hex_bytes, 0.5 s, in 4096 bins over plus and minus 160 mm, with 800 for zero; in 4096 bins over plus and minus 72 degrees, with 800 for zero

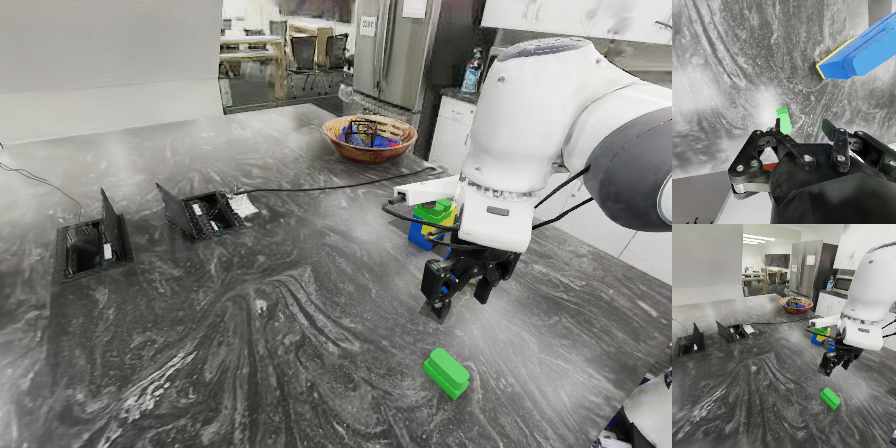R 200 371 323, 3 100 -1, 93 -2 36, 74. Camera 488, 2 58 82, 100 -4 0

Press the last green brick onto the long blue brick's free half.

6A67079AA7FB802718271
